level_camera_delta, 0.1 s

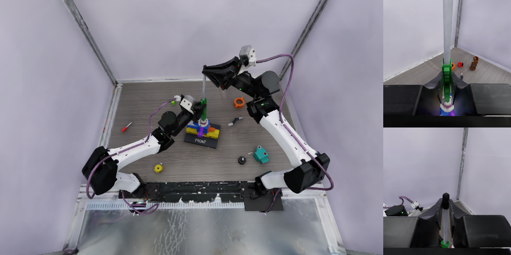R 41 454 482, -87 -37 34, 38 -4 92, 15. L 28 653 482, 67 -14 73, 73 -2 -68, 16. Camera 956, -3 87 49, 100 3 0

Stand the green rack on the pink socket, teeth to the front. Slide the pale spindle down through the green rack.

R502498497502500502485 L500504500499500502484
